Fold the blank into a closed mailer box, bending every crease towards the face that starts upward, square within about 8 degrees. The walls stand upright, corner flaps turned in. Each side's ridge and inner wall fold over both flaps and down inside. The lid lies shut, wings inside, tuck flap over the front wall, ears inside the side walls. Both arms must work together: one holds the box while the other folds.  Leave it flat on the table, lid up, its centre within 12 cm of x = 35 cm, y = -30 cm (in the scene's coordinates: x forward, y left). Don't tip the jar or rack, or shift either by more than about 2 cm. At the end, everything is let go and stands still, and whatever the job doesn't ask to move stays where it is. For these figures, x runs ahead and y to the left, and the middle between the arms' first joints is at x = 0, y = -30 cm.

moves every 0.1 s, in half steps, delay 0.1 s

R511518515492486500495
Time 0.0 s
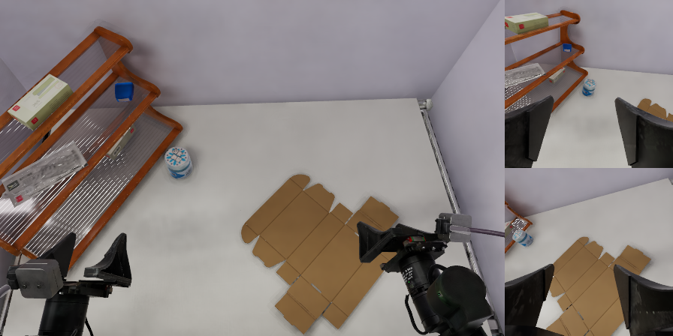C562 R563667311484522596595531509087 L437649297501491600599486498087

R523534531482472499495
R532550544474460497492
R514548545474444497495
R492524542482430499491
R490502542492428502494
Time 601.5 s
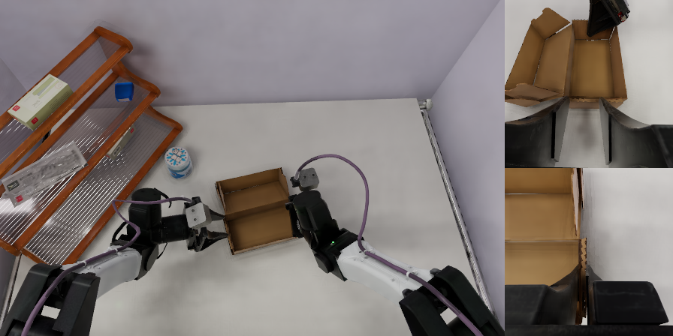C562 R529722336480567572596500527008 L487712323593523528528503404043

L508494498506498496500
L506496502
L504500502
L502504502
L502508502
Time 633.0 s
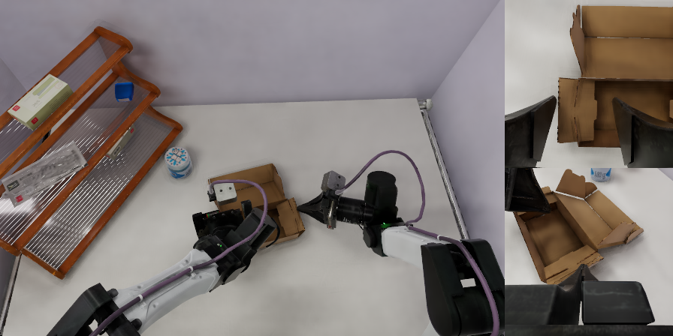C562 R530712335406524526527499596000 L486716324478563574596500528080

L486518491
L488516491
L496508496
hold
L504502498
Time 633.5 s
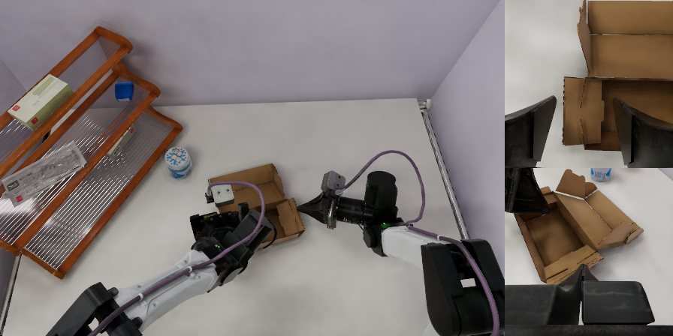C562 R530712335406524526527499596000 L483718324476564573596502529080

hold
hold
hold
hold
hold
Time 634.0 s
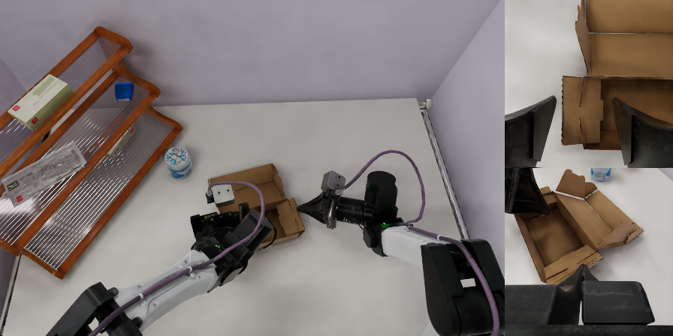C562 R530712335406524526527499596000 L484718323477564573596502528080

L502498502
L504498502
L508498504502498500494
L510500504500498500494
L512498505500498500492
L514494507
L516486509504498498495
L516482511
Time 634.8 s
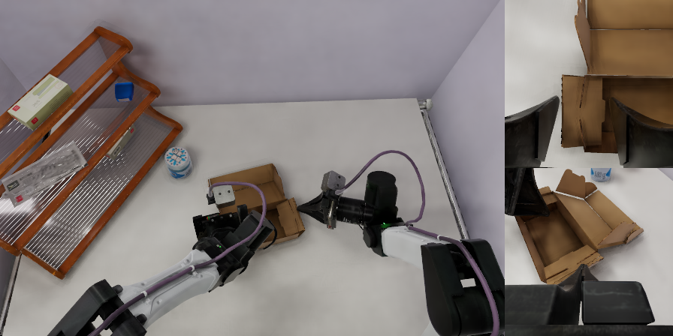C562 R530712335406524526527499596000 L484720323476565572596504528071

L516482511504498498495
L516480511
L518480511504498498495
L516482509
L516484509504498498495
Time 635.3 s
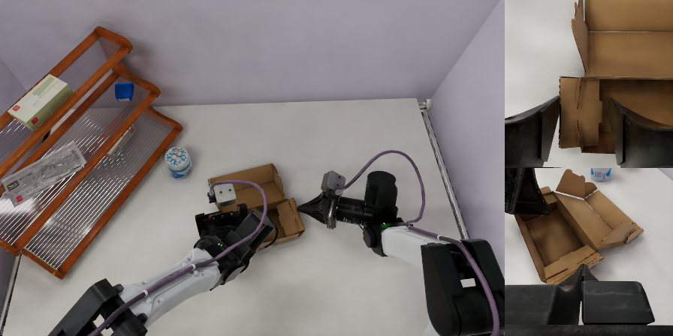C562 R530712335406524526527499596000 L484719324477565572596503528065

L518484507
L518484507504498498494
L520482507
L518482509504496498494
L518482509
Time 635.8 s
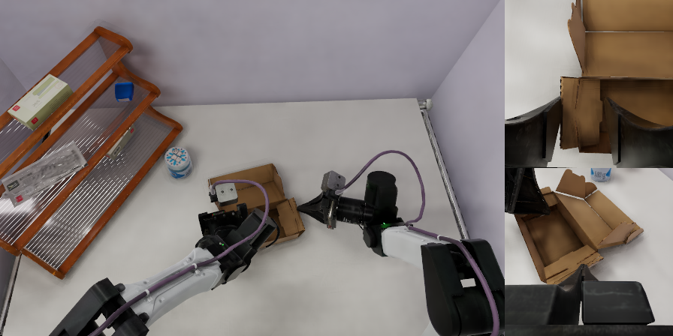C562 R530712335406524526527499596000 L485719324477565572596503528058

L518484509504496498494
L516484507
L516484507504496498494
L516482507
L516482507
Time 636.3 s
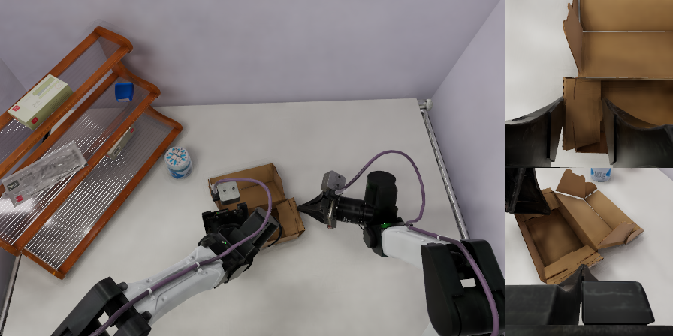C562 R530712335406524526527499596000 L486719324477565572596503528050

L514484507
L512484507
L512484507
L510484506
L504488504
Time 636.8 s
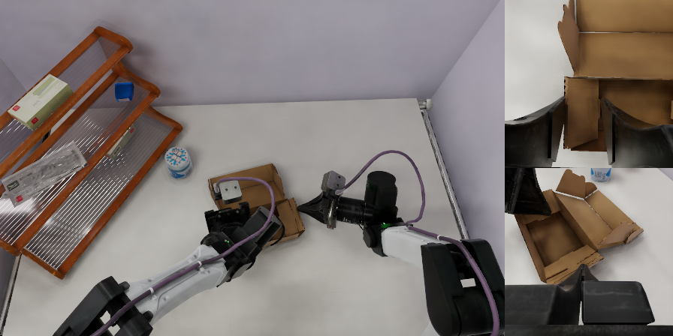C562 R530712335406524526527499596000 L488718325477565572596502528049

L498496502
L494500502
L496500502
hold
hold
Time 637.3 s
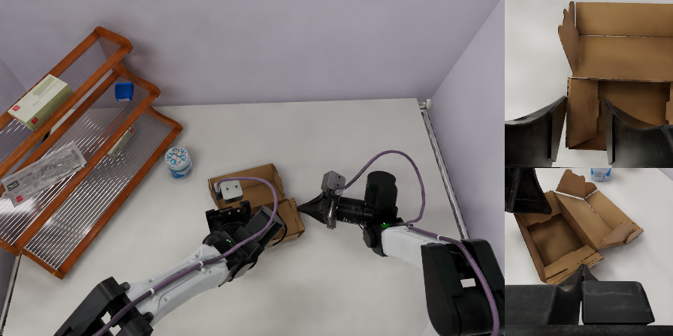C562 R530712335406524526527499596000 L488717325476564573595502530049

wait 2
L498500500500502500495
L496500498500502500495
L496500498500502500493
L494500496
L492502494500502502493
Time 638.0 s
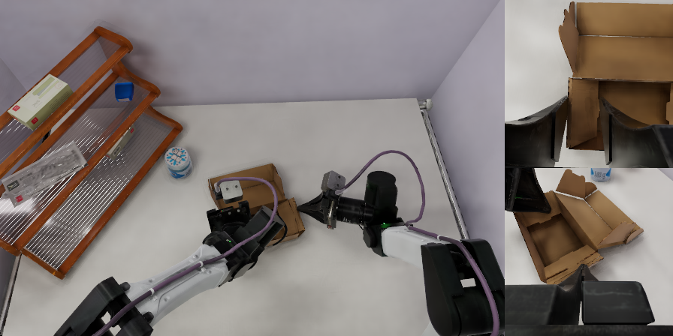C562 R530712335406524526527499596000 L488717325476564573595502530043

L492502494500502500495
L492506492500502500494
L494512492
L494516492
L494518494
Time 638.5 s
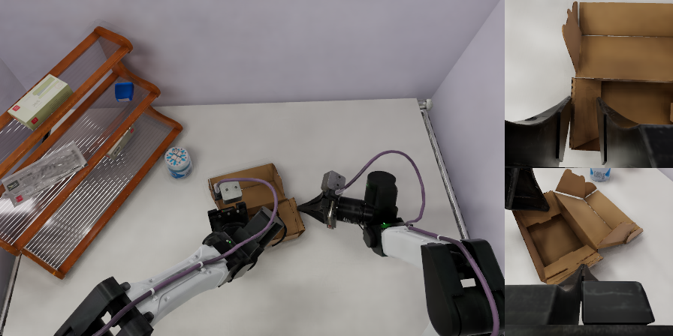C562 R530712335407524526527499596000 L487718325475564573595503530035

L494518494500502498495
L494520492500502500495
L494522492500504498494
L494524494
L494524494498504498493
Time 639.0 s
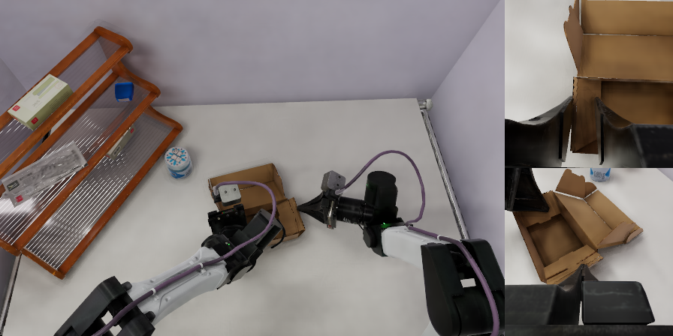C562 R530712335407524526527499596000 L486719325475563574595503530029

L494518494498504498494
L492518494498504498491
L492520492498504498494
L494520492498504496492
L494516494498504496495
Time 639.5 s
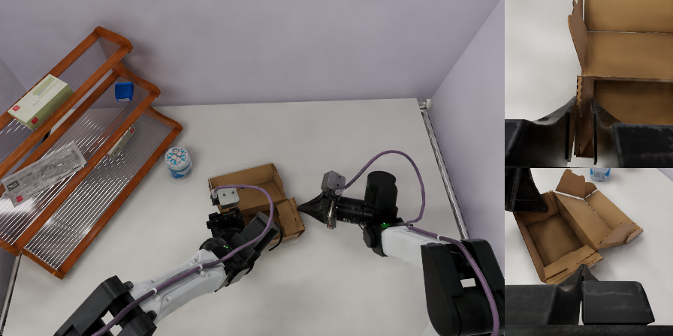C562 R530712335407524527527499596000 L485721324474562574595504530019

L494514494498504496493
L494512494498504496495
L494510494496504496493
L496508494496504494495
L498506494498504494500
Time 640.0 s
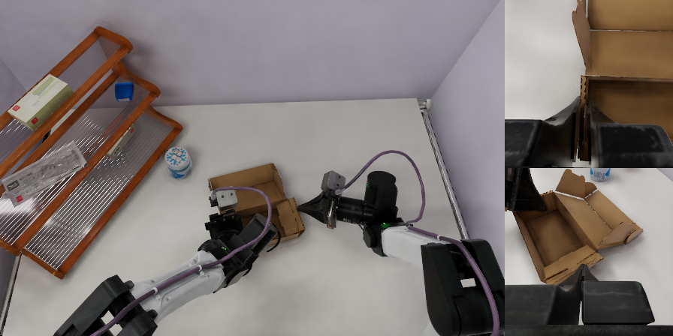C562 R530712335407524527527499596000 L484722324473562574595505530009

L500506494498502492500
L500506494498502492500
L498508494498502492500
L500506494498502492500
L500506494496502494500
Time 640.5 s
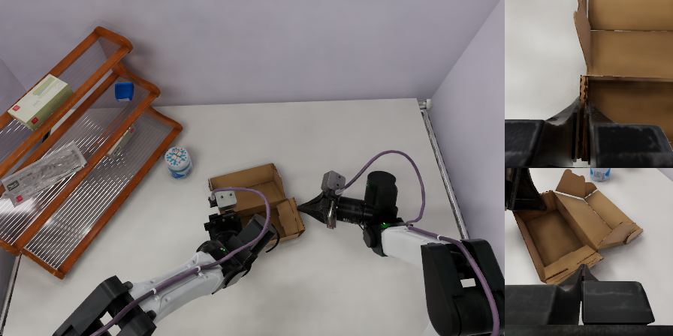C562 R530712335407524527527499596000 L484722324474562574595504530008

L502506494496502498500
L502506494
L500506496
L500506496
L500506496
L500506496
R498496500498500498500 L500506496
R498492500 L500506496
R498488500 L500506496
R498484500496500498500 L500506496
R500478500 L500506496
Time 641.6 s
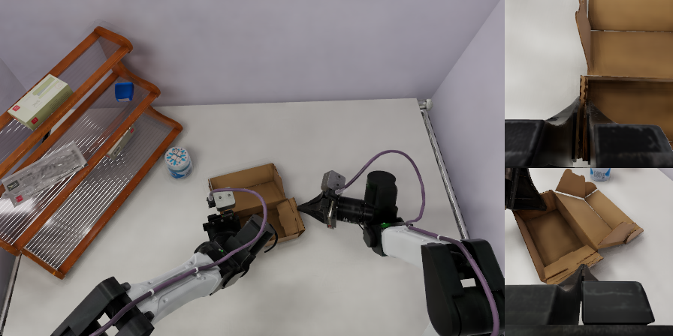C562 R530712335407524526527499596000 L484722324475562575595503530008

R500470498 L500506496
R500462496 L500506496
R500456498 L500506496
R496456502500512494514 L500506496
R492454506502526490507 L500506496
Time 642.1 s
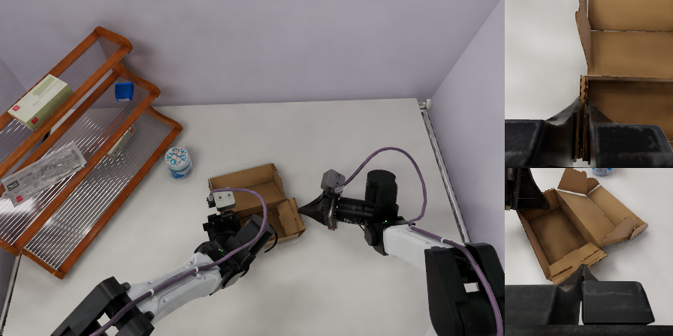C562 R530712334407528526528505596000 L484722324475562575595502530008

R488454507501538486508 L500506496
R490460504499546484500 L500506496
R496468508497552484509 L500506496
R501474512495556484507 L500506496
R505476512493558484509 L500506496
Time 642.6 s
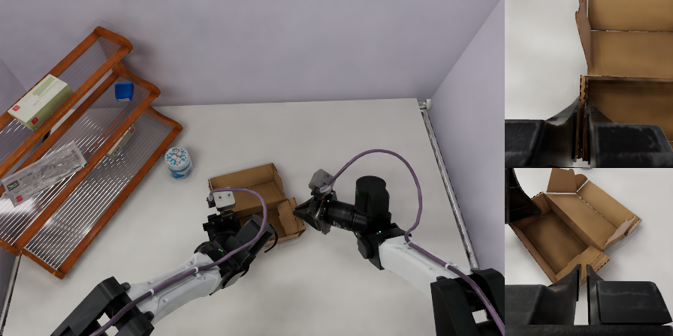C562 R527709332418539541546503589012 L484722324475562575595502530008

R507476512493558484505 L500506496
R507478512491560486515 L500506496
R509480514488562489512 L500506496
R509480518486564491519 L500506496
R509472526488564493511 L500506496
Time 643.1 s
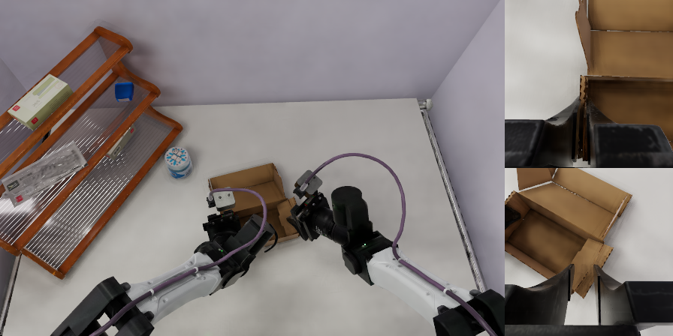C562 R525711331439555557570502572032 L484722324475562575595502530008

R505462532490564494518 L500506496
R503462532490564494512 L500506496
R501466530490564496519 L500506496
R501476528488566493512 L500506496
R505482522494550498508 L500506496
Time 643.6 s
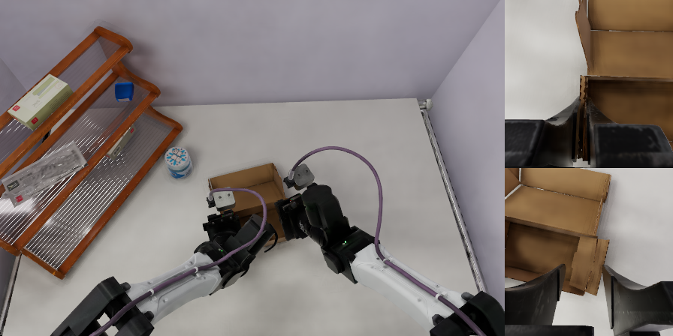C562 R524711332465566566589501546058 L484722324475562575595502530008

R507478520500536500500 L500506496
R509474518506524504500 L500506496
R503468522510516506500 L500506496
R495464526512510509500 L500506496
R491462526512508511500 L500506496
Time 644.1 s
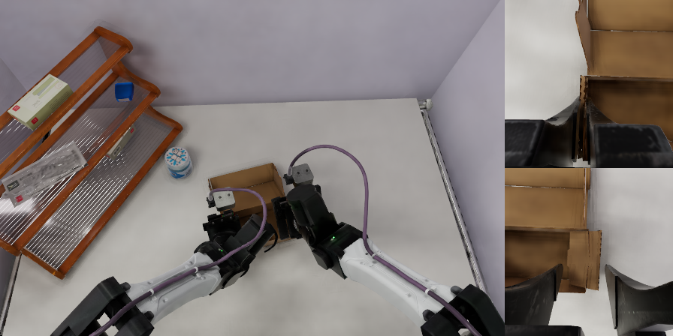C562 R526713332479572566595498532062 L484722324475562575595502530008

R489462526512506509500 L500506496
R489466522510504508500 L500506496
R493476516508502506500 L500506496
R496486508506500504500 L500506496
R498490504 L500506496
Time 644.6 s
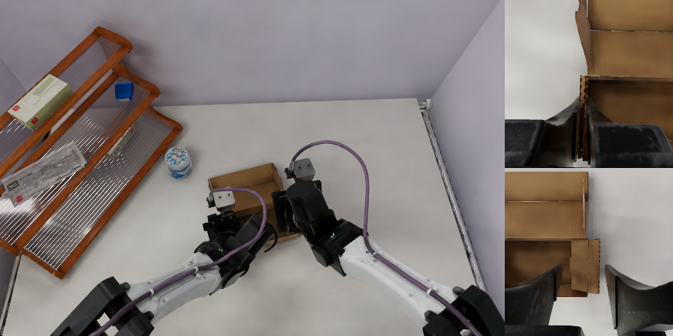C562 R525709334479569569596500529062 L484722324475562575595502530008

R500492504 L500506496
R500494502 L500506496
L500506496
L498506496
L500506496
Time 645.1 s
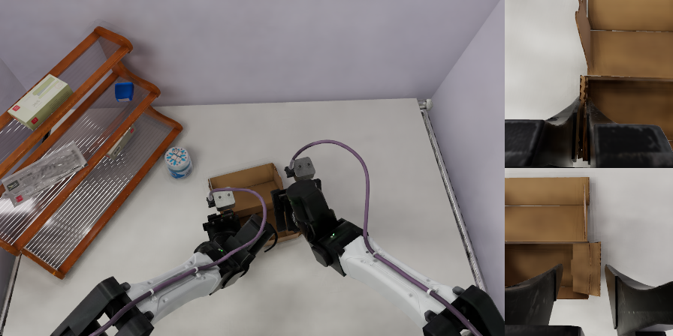C562 R524709335478568570596501529062 L484722324475562575595502530008

L500506496
R502502496 L500506496
R502504496 L500506496
R502506496 L500506494
R504506496 L498506494
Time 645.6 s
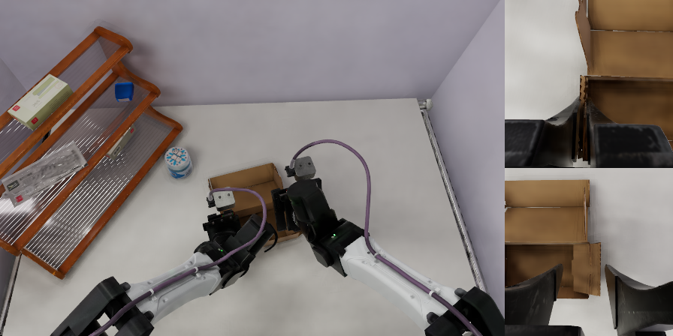C562 R524708335478567571596501529062 L484722324475562575595502530008

R502506496 L498506496
R502506496 L498506496
R502506496 L500506494
R502506496 L500506494
R504508502 L498506494
R506510508 L498506496
R507512514 L498506494
R505514516 L500506496
R501524514 L498506494
R495534512 L500506494
R492542508496494498500 L498506496
R492550504494494498500 L498506496
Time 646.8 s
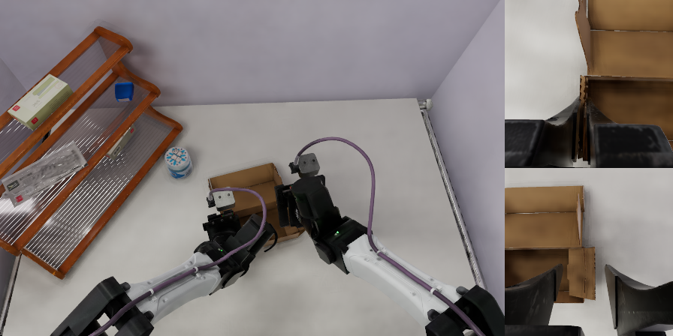C562 R526707338478565573596501528062 L484722324475562575595502530008

R494550502494496498500 L498506496
R496550500494496498500 L498506494
R496548502494496498500 L498506496
R496548500494498496500 L498504496
R496542500494498496500 L498506494
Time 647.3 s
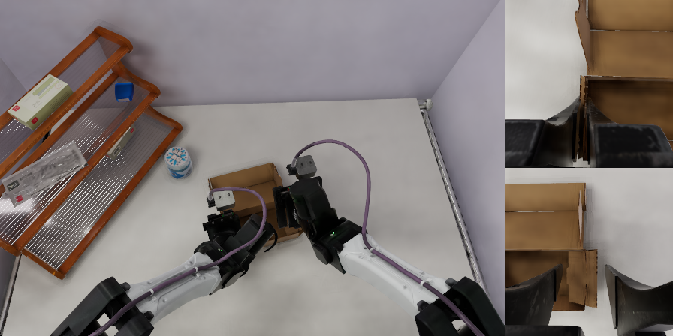C562 R525711338477565572596502529062 L484722324475562575595502530008

R498538498494498496500 L498506496
R502532498494498496500 L498504496
R502532496494498496500 L498506496
R502532496494498496500 L498504496
R502532496494498496500 L498504496
